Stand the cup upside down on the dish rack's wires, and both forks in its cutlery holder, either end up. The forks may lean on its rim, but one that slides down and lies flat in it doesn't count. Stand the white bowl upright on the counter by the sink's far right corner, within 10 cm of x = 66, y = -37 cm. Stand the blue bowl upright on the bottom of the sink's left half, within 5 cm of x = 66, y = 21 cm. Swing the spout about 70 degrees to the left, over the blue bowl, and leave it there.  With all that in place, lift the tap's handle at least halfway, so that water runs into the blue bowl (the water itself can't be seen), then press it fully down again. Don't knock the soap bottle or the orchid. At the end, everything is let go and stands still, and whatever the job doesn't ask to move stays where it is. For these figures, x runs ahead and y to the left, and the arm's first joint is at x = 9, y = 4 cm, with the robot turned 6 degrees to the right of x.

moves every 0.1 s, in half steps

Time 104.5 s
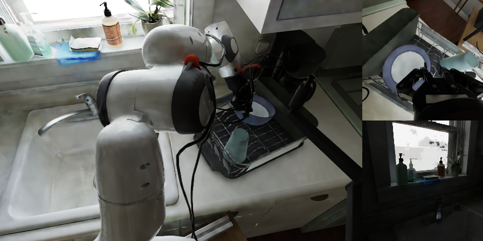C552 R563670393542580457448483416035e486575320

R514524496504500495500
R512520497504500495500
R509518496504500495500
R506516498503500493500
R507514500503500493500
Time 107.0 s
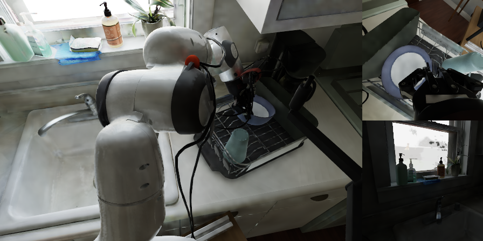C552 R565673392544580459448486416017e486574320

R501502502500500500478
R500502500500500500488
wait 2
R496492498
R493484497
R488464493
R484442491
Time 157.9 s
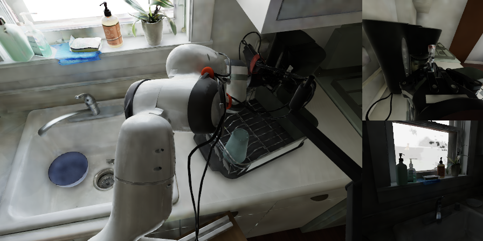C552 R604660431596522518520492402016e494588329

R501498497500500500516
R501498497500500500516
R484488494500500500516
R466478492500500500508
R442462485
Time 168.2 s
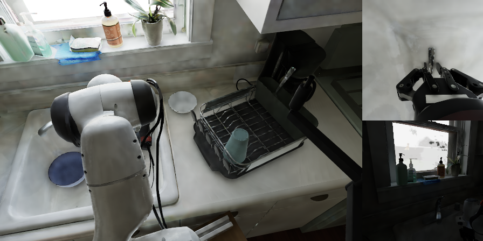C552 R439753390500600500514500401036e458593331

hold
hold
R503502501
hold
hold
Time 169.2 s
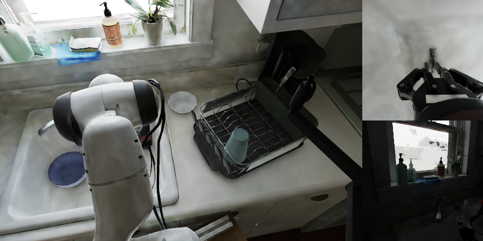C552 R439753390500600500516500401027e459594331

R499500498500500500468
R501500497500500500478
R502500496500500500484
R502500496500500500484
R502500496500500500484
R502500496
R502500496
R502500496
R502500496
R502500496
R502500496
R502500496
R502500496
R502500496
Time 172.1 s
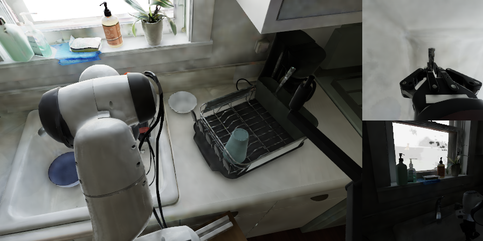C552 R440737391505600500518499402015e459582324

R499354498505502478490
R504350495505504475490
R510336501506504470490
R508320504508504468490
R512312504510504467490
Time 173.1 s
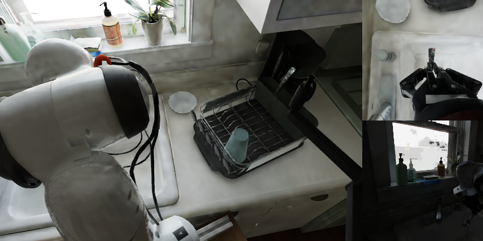C552 R449688390541591504520496402015e461560297

R566334516512502461490
R582344515512502461490
R591356514514502460490
R589380511513504465490
R580398509512504468490
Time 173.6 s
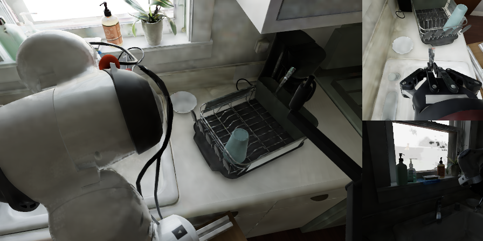C552 R468664392563577509521494402015e467556289

R574416506511502473490
R571426506511502473490
R572432503511502476490
R573432502511502476490
R575432501512502478490
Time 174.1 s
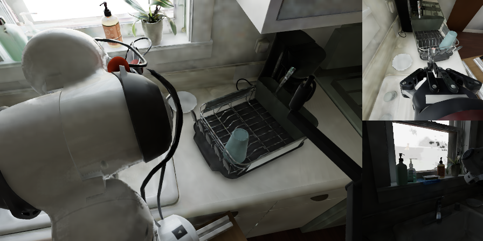C552 R484654393576564512521493402015e470554286

R576432502512502478490
R579434503512502478490
R580436505512502478490
R580440509511502481490
R580442512511502481490
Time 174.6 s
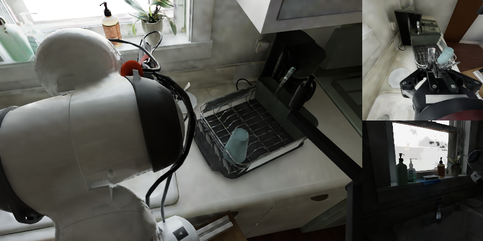C552 R501645394585551514521492402015e473553284

R581442514512500482490
R581446518511500483490
R581448521511500483490
R580452524512500485490
R580456531511500488490
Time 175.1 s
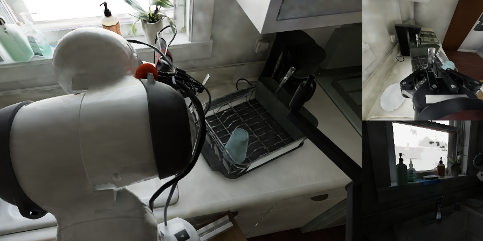C552 R518638396591539515520491402015e476553284

R580462538509500489490
R579466544511500491490
R579470551511498491490
R580472560511498491490
R580472567511500491490
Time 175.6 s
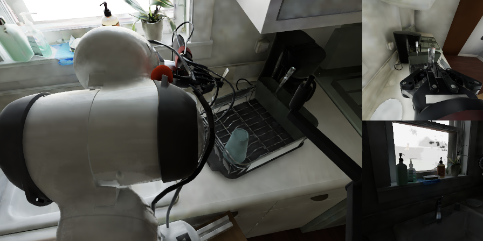C552 R535635400593533516520491402015e478554286

R579474572509500492490
R580476577509500492490
R577476581509500492490
R581476583509500492490
R581476586509500492490
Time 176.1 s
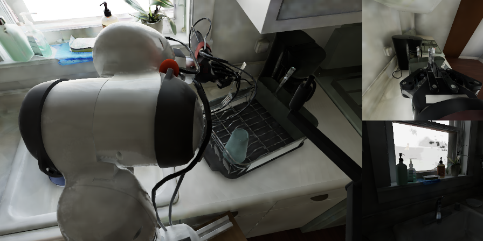C552 R551635408594529516520492402015e478557294

R581474586508498490490
R581474586508498490490
R581474586506498491490
R581472586506498491490
R582472587508498490490
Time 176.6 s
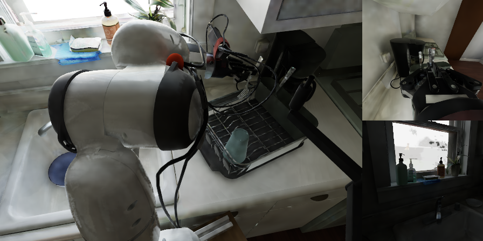C552 R567635416595526516519492402015e479562304

R581470590507498488490
R581470590507498488490
R581470593507496488490
R581470593507496488490
R578470592507496488490
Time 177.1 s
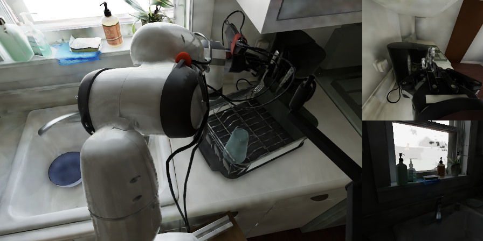C552 R583635424596522516518492402015e482569315

R553470580506496491490
R545470576506496491490
R539470573507496493490
R535468571507496493490
R531470566506496494490
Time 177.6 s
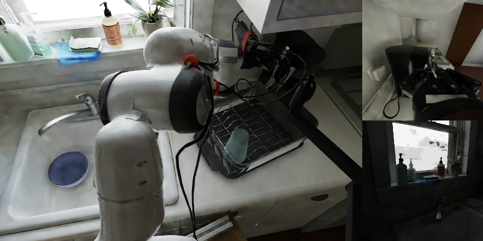C552 R594635431597518517519491402015e486576321

R525470560507496496490
R519472557507496496490
R507472551508498497490
R503472548506498498490
R503472548506498498490
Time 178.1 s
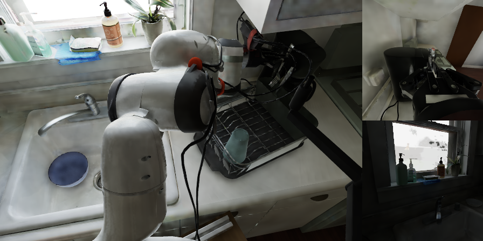C552 R598635434597516517519491402015e488580324

R505472547506498498490
R508474548506498498490
R505474547506496498490
R498476544507496500490
R493474540507496500490
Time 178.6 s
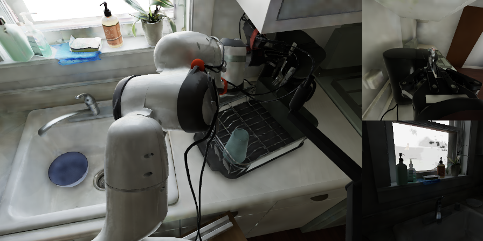C552 R601635435597516517519490402015e490582326

R489474538507498500490
R487474538507498500490
R487474538507498500490
R488476532506498498490
R491482523
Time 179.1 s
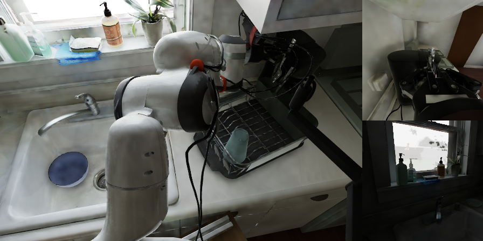C552 R600632439597515518520493402015e490583327

R494490513
R496496505
hold
R499500496
R501498494
R501498494
R501498494
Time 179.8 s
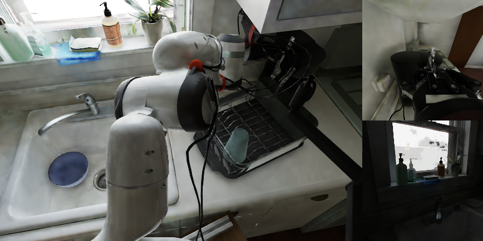C552 R600632441597515519520494402015e490584328

R499498496
R498500497
R498500497
R498502497
R499502496
R499502496
R499506496
R499512496
R499540496498500504490
R499566496497500507490
R498588497497500509490
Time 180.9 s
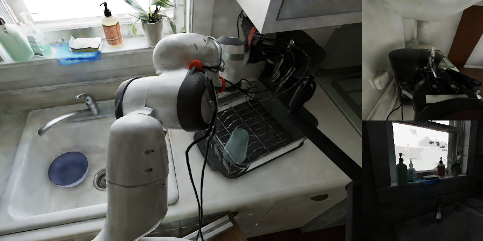C552 R600636440597516518519492402015e490585329

R498600501498500511490
R498598504501498512490
R500588507502498511490
R503568508504498509490
R504556507504498509490
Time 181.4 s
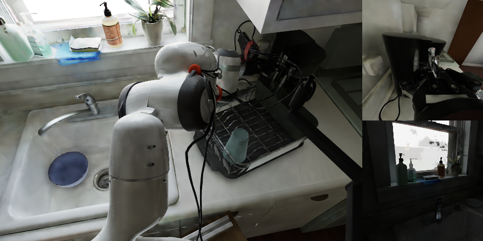C552 R599652438597520516519488402015e490590332

R506546508504498509490
R505540511506496508490
R506532513506496508490
R506528513507496507490
R506526513506498506490
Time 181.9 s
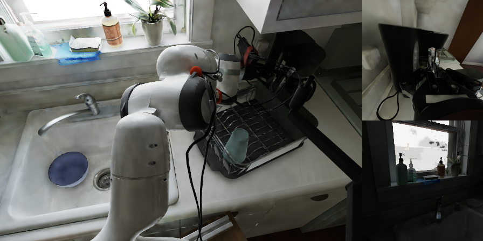C552 R599657438596522516519488403015e490592333

R504526514506498506490
R504524514506498506490
R505524516506498506490
R507524514506498506490
R508518516506498506490
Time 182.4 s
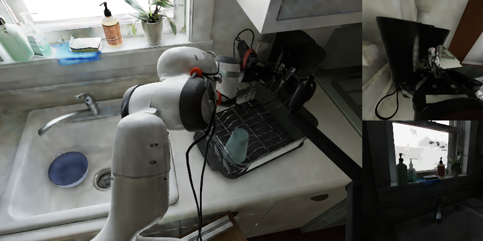C552 R599661438596523515519487403015e490593333

R508514516506498506490
R507510517506496506490
R507508517506496506490
R505506516506496506490
R505506516508496504490
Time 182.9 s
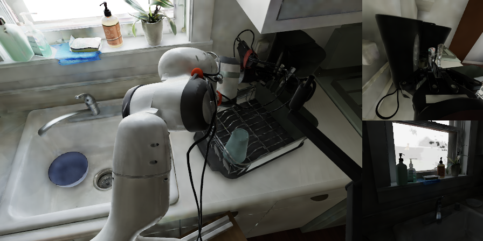C552 R599662438596524516519489403015e491594334

R506504513507498503490
R504504509
R503502508
R500502507
R500502507
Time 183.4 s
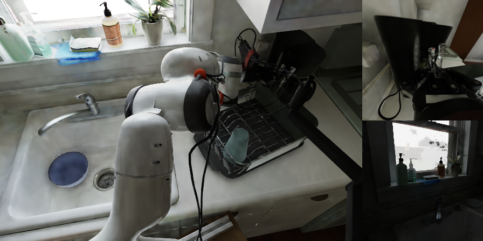C552 R600662439595525517519491402015e492594333

R499502506
R501502504
hold
hold
hold
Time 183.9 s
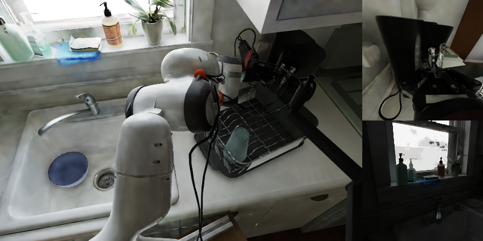C552 R600662440595524517520491402015e492595334

hold
R499500498498500501516
R497500499498500501516
R497500499498500501516
R499498496498500501508
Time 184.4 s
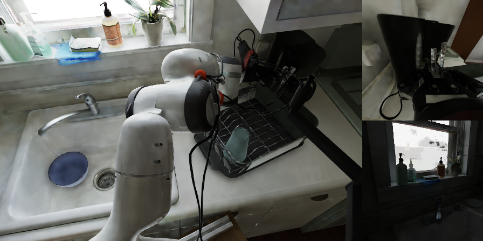C552 R600663441595525518521491403031e492595334

R482482491
R464466485
R437454477
R416444467501502504500
R405444450501504504500
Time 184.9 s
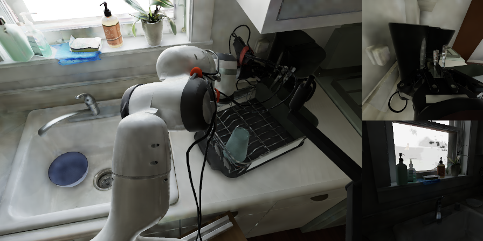C552 R593659443595525521523493403032e490592332

R400454432502504511500
R398468419504504517500
R400480408506502520500
R400486403505502523500
R398490400505502523500
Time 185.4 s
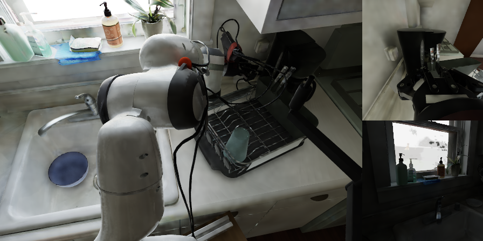C552 R577654438592531523525500403032e483579324

R396492401507502524500
R396492401507500524500
R396494401507500524500
R398494400507500524500
R396496401508500526500
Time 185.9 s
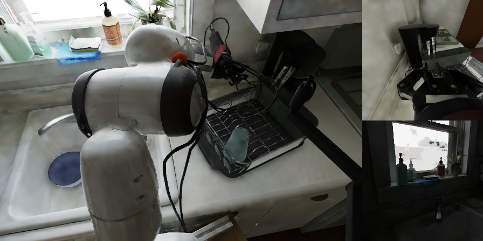C552 R561652430587541527526509404032e480568312

R396498401508498526500
R399500401508498526500
R399502401508498526500
R399502401508498526500
R397504403508498526500
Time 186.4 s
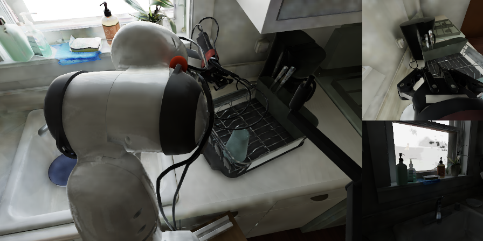C552 R544649421581549533527519406032e480559299

R397506405506500527500
R397508405506500527500
R398508407506500527500
R397510410507500529500
R397512410507498529500
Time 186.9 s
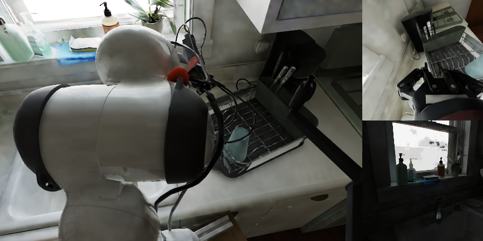C552 R527648414573556539527530408032e481554287

R398512411507498529500
R398514414506498527500
R395514418504500528500
R397516420504500528500
R397518424504498528500
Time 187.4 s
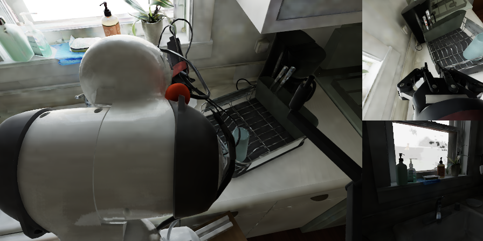C552 R508647408563562546524540412032e482551276

R397518427506498527500
R399520428506498527500
R399520430506498527500
R399520435504498528500
R400520436504498528500
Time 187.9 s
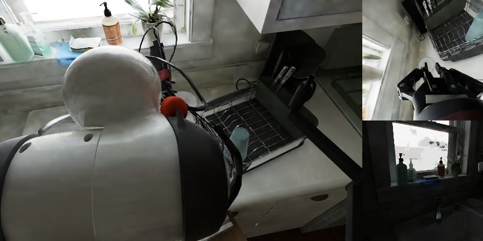C552 R490646404553567553521550416032e482550269

R401522438504498528500
R403522440505498526500
R404522441505500526500
R404522441505500526500
R404522441505498526500
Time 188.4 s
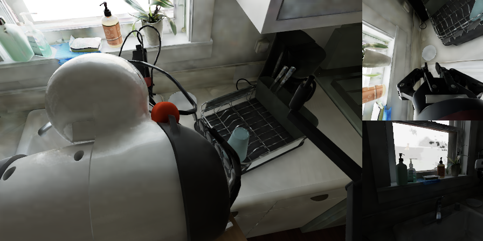C552 R470646401541569559516559421032e482550266

R406522442505498526500
R408522444502498525500
R409522445502498525500
R410522447504500524500
R411522449504500524500
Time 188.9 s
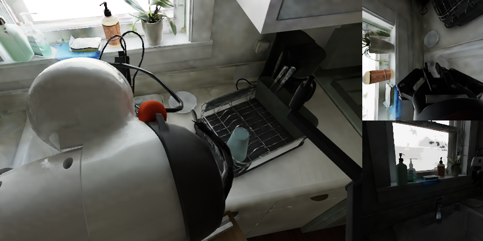C552 R451646399529570565509566425032e481550265

R411524453503500522500
R414526456502498521500
R414530464502498518500
R412532472502500518500
R413532481503500515500
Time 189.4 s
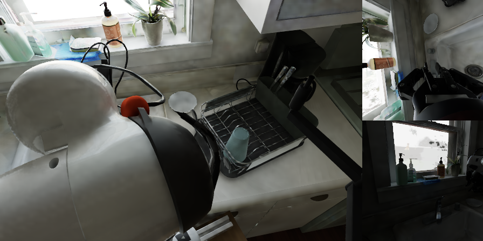C552 R433647395519570569502570429032e479550266

R411530492504500514500
R409530500503498512500
R410530505502498511500
R410532509502500511500
R416532510501500509500
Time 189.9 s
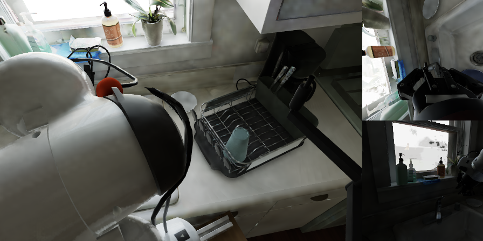C552 R415650397511568572497573432032e473551273

R426530511502500506500
R441528508
R454526506501500502500
R464522504
R474520500500502500500
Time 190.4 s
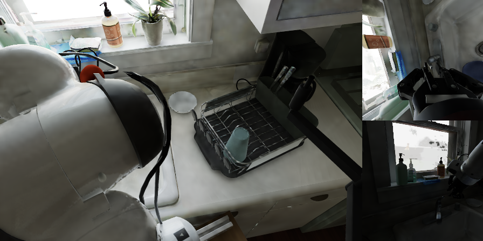C552 R403652400507567574494574433032e468553280

R482518498
R487516494
R490514492501502497500
R490514492
R496514491
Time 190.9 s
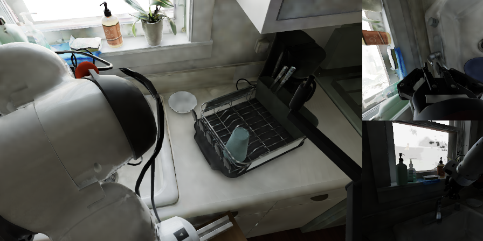C552 R399653401506567574493574433032e466554282

R496514491
R496514491501502497500
R501514490
R504514488
R508512487
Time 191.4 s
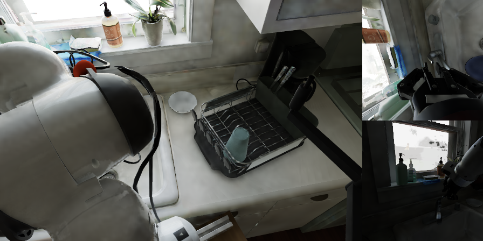C552 R397654402505567574493574434032e465554284

R507512486
R507510486
R510510486
R511508488
R513506491
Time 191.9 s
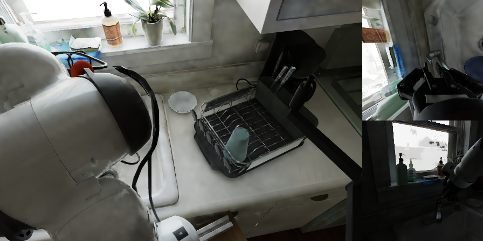C552 R397655401507567574493574434032e464554284

R512504492
R508500494
R505496497
R502494496
R502494496
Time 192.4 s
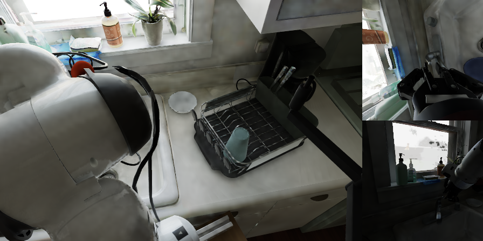C552 R398656401507567574493574433032e464554283

R502494496
R503496498
hold
hold
hold
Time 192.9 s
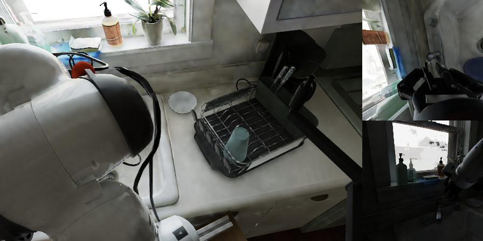C552 R398655400507567574493574434032e465554283

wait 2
R499506506
R498510511500502500500
R499524527
R498538544498506501500
R496550560498506501500
R491556570498508501500
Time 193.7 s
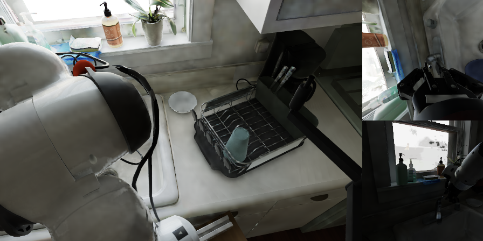C552 R400658403509567574492574434032e463555285

R487542571
R485526565
R486506559
R488494554
R490490550
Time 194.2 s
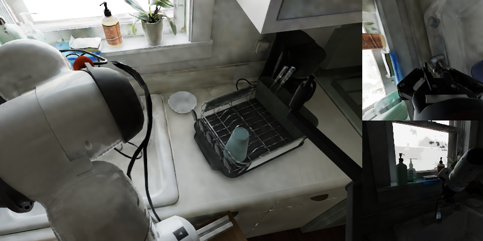C552 R400661410511567574490574434032e460558291

R490490550
R490488550
R490486554
R491486556
R491488556
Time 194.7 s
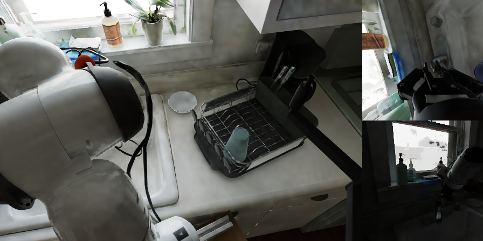C552 R401659414512566574490575435032e460558292

R491496544
R489500538
R490502535
R488504532
R488504529
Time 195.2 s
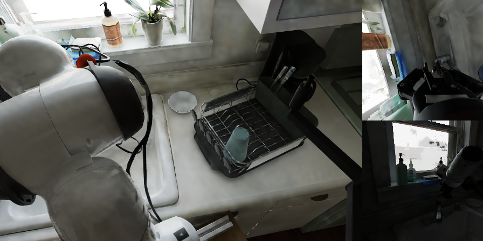C552 R401658417512566574490575435032e460559293

R488506525
R487506523
R488506522
R488506522
R487508520
